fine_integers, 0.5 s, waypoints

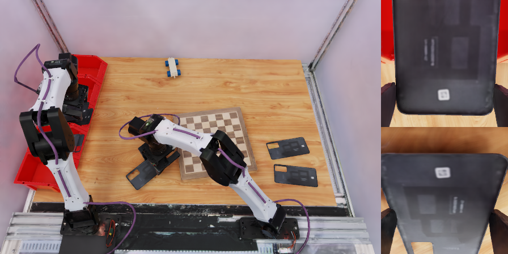R 221 110 24, 1 -2 -100, -73 -68 0, 76. L 411 399 106, 5 32 -95, 100 -5 4, 76. Camera -157 -26 992, 49 0 -87, 2 -100 1
22097,10960,2379,28714,-12478,267,7593,41092,39949,10617,-21041,-20215,-3914,7563

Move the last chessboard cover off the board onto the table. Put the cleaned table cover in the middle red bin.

22098,10962,2393,28726,-12483,270,6254,41132,39753,8715,-20965,-19995,-3344,6567
